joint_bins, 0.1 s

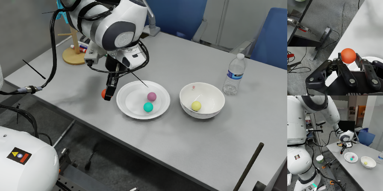R joints 13 16 -5 -134 22 136 51, 449 109 99, -22 22 -95, 86 50 -9, 40. Camera -59 -326 730, 62 36 -70, 50 -87 0

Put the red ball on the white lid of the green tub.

132 112 134 109 141 119 111 115
